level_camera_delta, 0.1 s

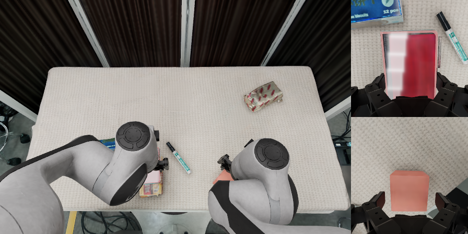R 197 779 108, 0 100 -1, 70 -1 -71, 85. L -92 765 133, -2 100 -3, 100 2 4, 78. Camera 872, 0 92 39, 100 0 0

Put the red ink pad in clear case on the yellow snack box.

R500500500500500500501 L499514490501500498460
